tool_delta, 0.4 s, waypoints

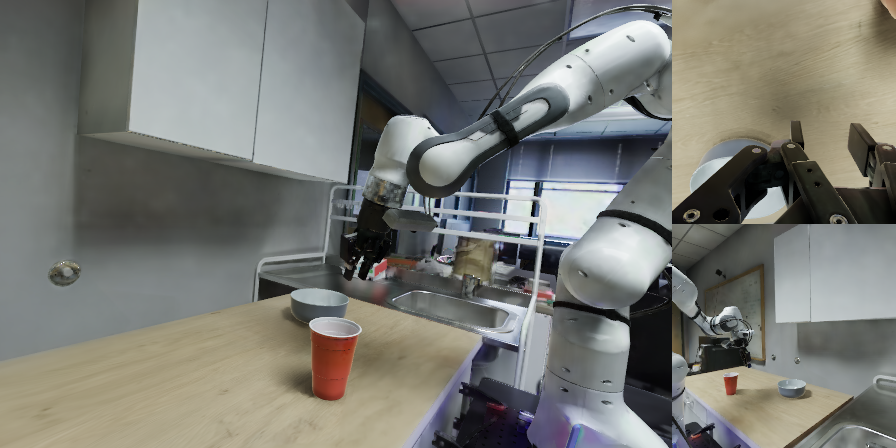R 59 142 717, -20 96 19, -77 -3 -64, 40. Camera 496, 1 5 100, 99 -10 0

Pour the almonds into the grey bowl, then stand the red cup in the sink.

R537543500504490507501
